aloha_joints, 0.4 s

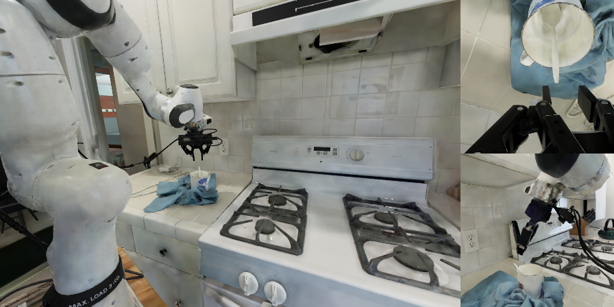R joints 21 -9 4 -141 23 154 -43, 497 247 180, 29 33 -90, -75 66 0, 31. Camera -41 -458 396, 72 66 -22, 67 -74 -4
[0.361, -0.165, 0.072, -2.464, 0.408, 2.689, -0.742, 0.37]

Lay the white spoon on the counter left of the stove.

[0.401, -0.074, 0.054, -2.444, 0.634, 2.771, -1.004, 0.37]
